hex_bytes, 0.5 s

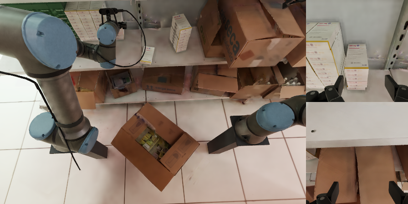R 543 430 602, -2 87 49, 100 1 4, 88. L -225 666 804, -6 51 86, 100 0 7, 76. Camera 853, -1 91 42, 100 1 0

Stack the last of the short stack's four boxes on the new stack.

8008008008008008000007F48087F57F87FF807207
